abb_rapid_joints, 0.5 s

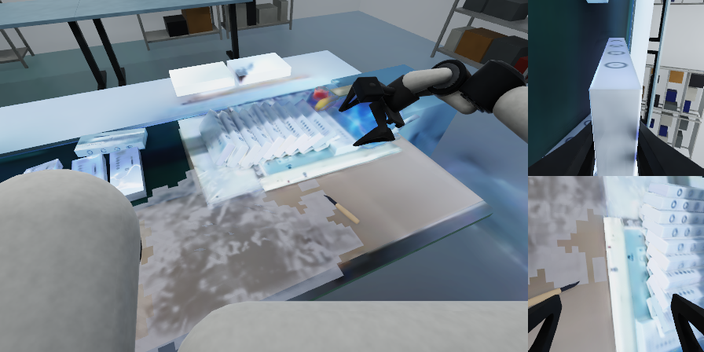R joints -27 54 -17 -113 2 1 -73, 552 -131 248, 17 63 -76, 89 24 39, 90. L joints -7 24 49 -62 103 21 11, 497 664 82, 78 52 -34, 28 20 94, 29. Torso joints 601. Base. Camera 63 61 591, 69 1 -72, 0 -100 -1
T_ROB_R: MoveAbsJ [-27.2,54.2,-16.8,-113.0,2.1,1.3,-73.3], vmax, fine, tool0;
T_ROB_R: g_MoveTo 89.5;
T_ROB_L: MoveAbsJ [-7.1,23.5,49.1,-61.9,103.2,20.9,11.1], vmax, fine, tool0;
T_ROB_L: g_MoveTo 29.0;
Set_torso [601.0];
Set_base [0.0,0.0,0.0];

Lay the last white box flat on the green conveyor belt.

T_ROB_R: g_MoveTo 89.9;
T_ROB_L: MoveAbsJ [-8.8,24.9,47.0,-57.0,103.2,20.5,11.7], vmax, fine, tool0;
T_ROB_L: g_MoveTo 62.7;
